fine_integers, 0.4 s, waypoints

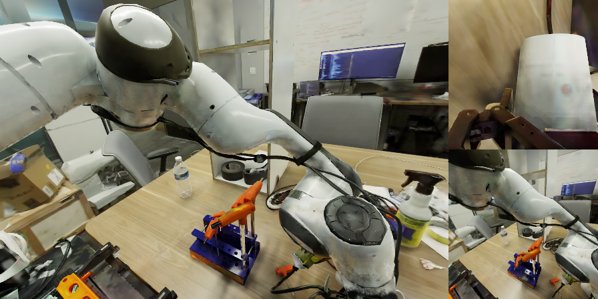R 506 -447 39, 36 -22 -90, 79 -44 43, 76. Camera 134 -344 553, 73 54 -42, 56 -82 -8
50597,-44692,3933,23610,13892,2912,7551

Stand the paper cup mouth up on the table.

50225,-45024,11544,21735,15372,-3868,7493
